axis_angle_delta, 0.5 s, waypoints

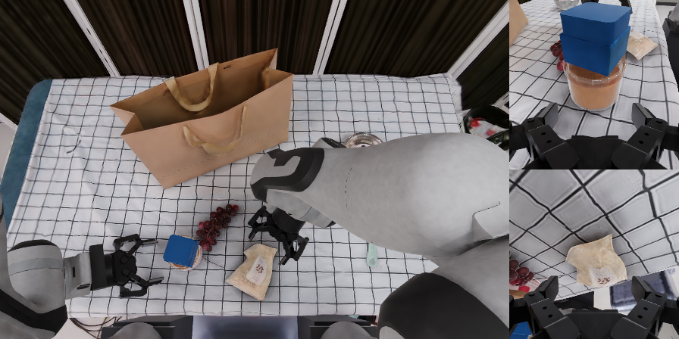R 236 -62 63, -51 40 -76, -61 -79 -1, 85. L 214 214 40, 23 -83 -50, -96 -27 -1, 85. Camera 131 -28 860, 37 -1 -93, -1 -100 0

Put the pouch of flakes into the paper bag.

right position: 0.2 0.2 -0.9; rotation: -0.96 0.18 0.23 0.8
left position: 0.0 0.0 0.0; rotation: 0.20 0.54 0.82 0.1; gripper: 8.5
